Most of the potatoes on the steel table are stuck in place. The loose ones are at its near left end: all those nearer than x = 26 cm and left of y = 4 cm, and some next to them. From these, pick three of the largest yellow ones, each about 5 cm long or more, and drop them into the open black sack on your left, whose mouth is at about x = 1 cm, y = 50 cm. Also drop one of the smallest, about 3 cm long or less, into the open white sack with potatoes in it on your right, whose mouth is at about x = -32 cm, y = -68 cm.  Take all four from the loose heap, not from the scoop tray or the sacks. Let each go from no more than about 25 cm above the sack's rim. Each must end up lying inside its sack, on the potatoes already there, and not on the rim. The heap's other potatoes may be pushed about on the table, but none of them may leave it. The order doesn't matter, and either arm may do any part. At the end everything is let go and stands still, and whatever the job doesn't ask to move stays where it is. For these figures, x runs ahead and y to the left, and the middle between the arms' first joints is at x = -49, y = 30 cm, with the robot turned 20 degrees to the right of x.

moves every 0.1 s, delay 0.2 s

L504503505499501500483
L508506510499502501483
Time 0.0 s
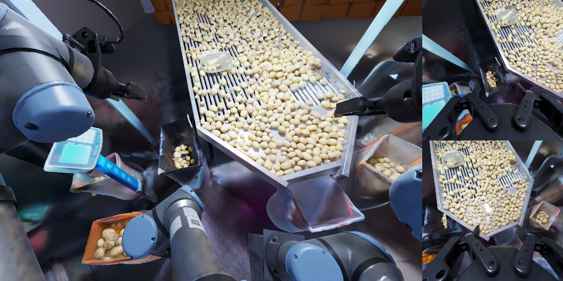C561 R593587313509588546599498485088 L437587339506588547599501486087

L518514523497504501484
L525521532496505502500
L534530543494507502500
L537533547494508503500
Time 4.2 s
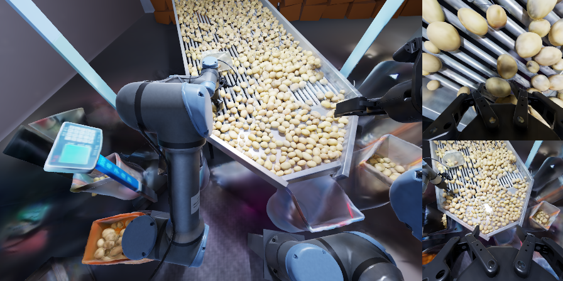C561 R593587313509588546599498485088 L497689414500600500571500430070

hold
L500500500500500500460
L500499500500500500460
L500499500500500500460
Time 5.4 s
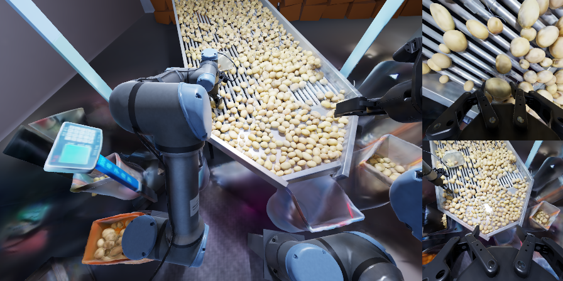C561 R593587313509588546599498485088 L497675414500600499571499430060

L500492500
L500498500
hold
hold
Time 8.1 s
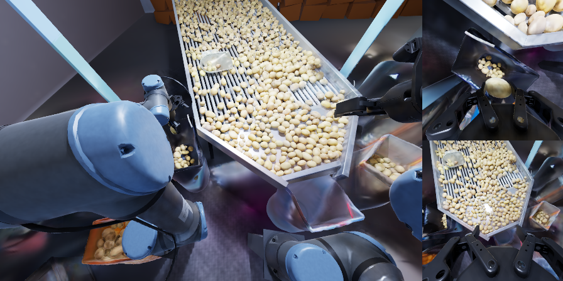C561 R593587313509588546599498485088 L439677362500600500571500430060

L482552483
L491537492
L495527494
L498513499500501500520
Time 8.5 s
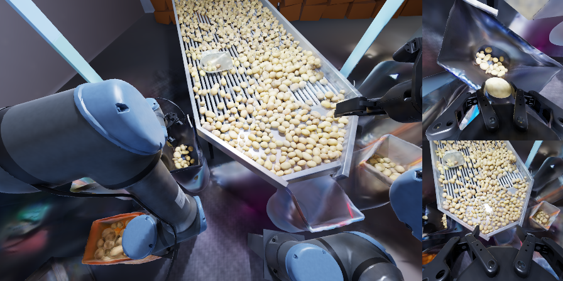C561 R593587313509588546599498485088 L432696356500600500571500430060

L499509499500500500520
L499503500500500500520
L500502499500500500514
hold
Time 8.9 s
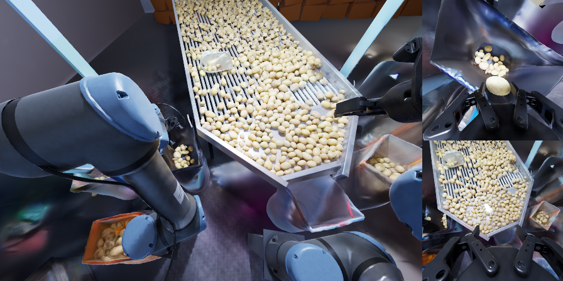C561 R593587313509588546599498485088 L431700355500600500571500430078

hold
hold
hold
hold
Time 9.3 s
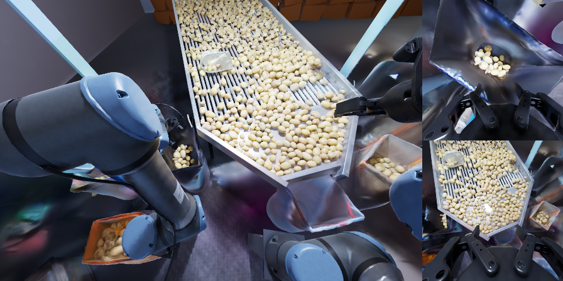C561 R593587313509588546599498485088 L431700355500600500571500430079

hold
hold
hold
L501494501500498500494
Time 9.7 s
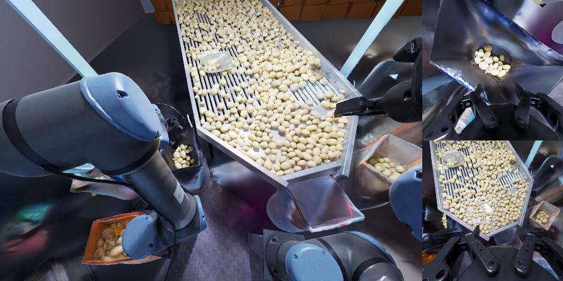C561 R593587313509588546599498485088 L431700355500600500571500429079

L502487502500496500494
L507468506500491500495
L511454510500488500500
L521441517500484500500
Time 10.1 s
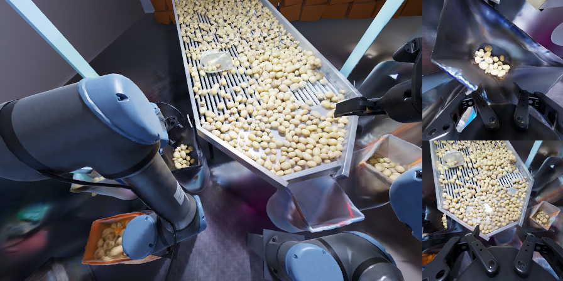C561 R593587313509588546599498485088 L432696356500600499574500433074

L528438522500482500500
L538441530501479500500
L543448534501477500500
L550458539500475500500
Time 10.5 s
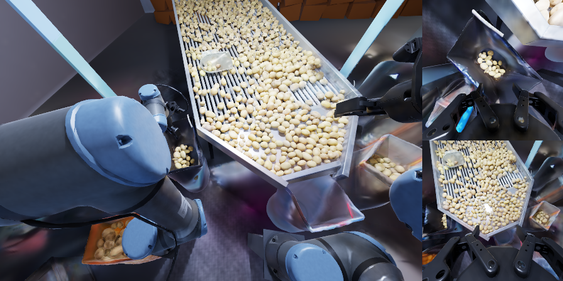C561 R593587313509588546599498485088 L441674363500600499587500452074

L554466541500475500500
L557477544500476500500
L559484545500476500500
L560493545500478500500
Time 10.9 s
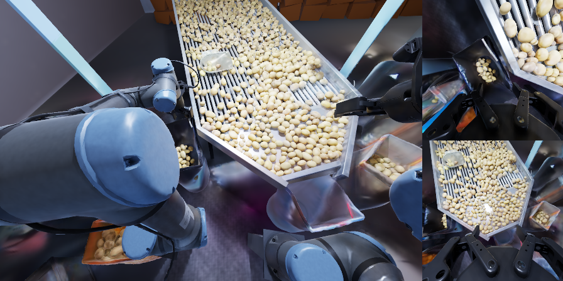C561 R593587313509588546599498485088 L461660378500600500598500481074

L560499545500479500500
L554506541500482500500
L549510537499484500500
L534510525499489500500
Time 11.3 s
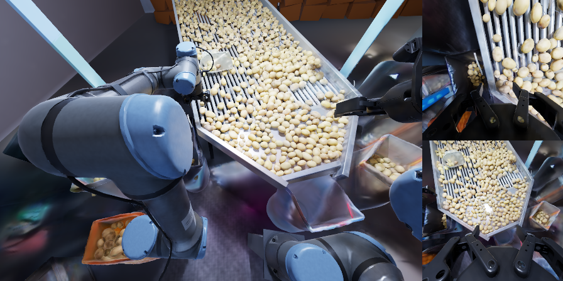C561 R593587313509588546599498485088 L482659395500600500600500509074

L523508517500493500500
L509504507500497500500
L505502503
hold
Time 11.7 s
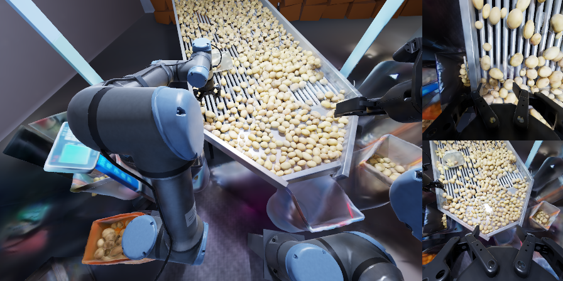C561 R593587313509588546599498485088 L492662402500600500598500520074

hold
hold
L500506499
L500512499
L499528499
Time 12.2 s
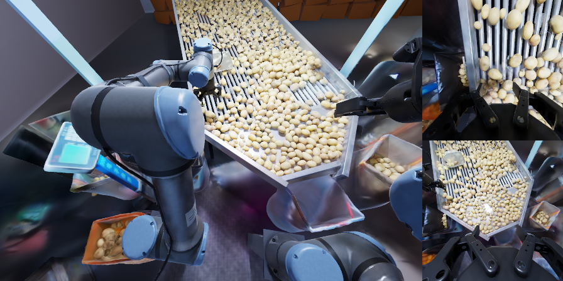C561 R593587313509588546599498485088 L492662402500600500598500520074

L499540499
L499543499
L499537500
L499527500
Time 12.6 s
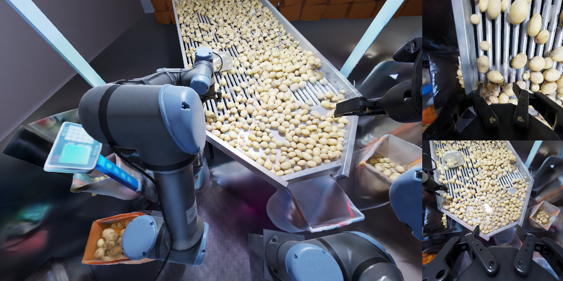C561 R593587313509588546599498485088 L492675401500600500598500520074

L499520500
L499515500
L499514500
L499514500
